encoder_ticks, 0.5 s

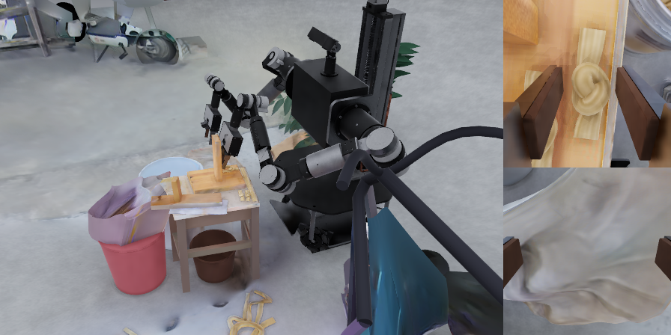R joints 123 -66 -86 -114 31 133 11, 403 -464 355, 23 2 -97, 0 -100 -3, 74. L joints -145 -117 162 -86 -31 118 -87, 458 -15 493, 31 0 -95, -1 -100 0, 29. Camera 868 1477 1529, -28 -78 -56, -94 34 0
3450,1298,1064,751,2403,3558,2169,74,401,721,3892,1074,1691,3388,1060,29

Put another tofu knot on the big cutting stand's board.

3450,1298,1064,751,2403,3558,2169,74,380,727,3884,1027,1655,3410,1074,30
